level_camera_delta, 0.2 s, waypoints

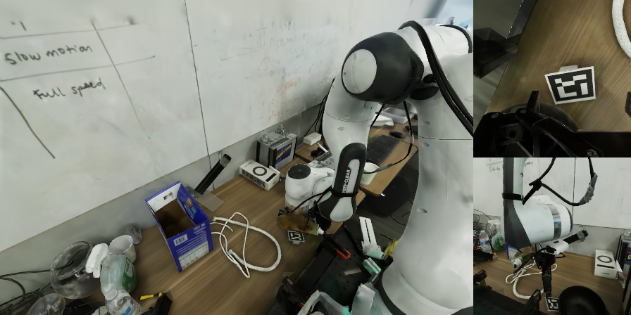R 228 743 464, 12 99 1, -93 11 36, 85. Camera 836, -2 60 80, 100 3 0

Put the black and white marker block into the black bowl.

R509540501499499500500
